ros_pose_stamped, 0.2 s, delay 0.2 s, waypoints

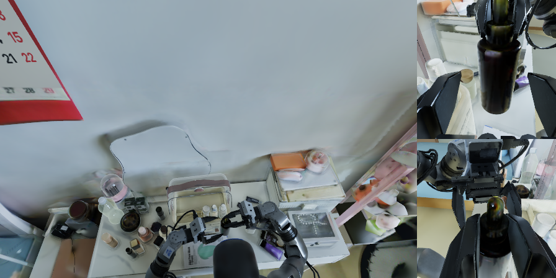R 230 -1 272, -13 98 -17, 99 13 0, 23. L 226 30 238, 25 -96 -14, -97 -25 -1, 61. Camera -64 76 1107, 65 -4 -76, -7 -100 -1
right_pose: {position: {x: 0.2296, y: -0.0014, z: 0.2719}, orientation: {x: -0.505, y: -0.577, z: -0.423, w: 0.484}}
right_gripper: {position: 0.0228}
left_pose: {position: {x: 0.2260, y: 0.0303, z: 0.2380}, orientation: {x: 0.594, y: -0.467, z: 0.521, w: 0.397}}
left_gripper: {position: 0.0612}

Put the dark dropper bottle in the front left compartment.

right_pose: {position: {x: 0.2298, y: -0.0015, z: 0.2718}, orientation: {x: -0.504, y: -0.578, z: -0.423, w: 0.483}}
right_gripper: {position: 0.0000}
left_pose: {position: {x: 0.2260, y: 0.0065, z: 0.2324}, orientation: {x: 0.598, y: -0.468, z: 0.513, w: 0.401}}
left_gripper: {position: 0.0602}
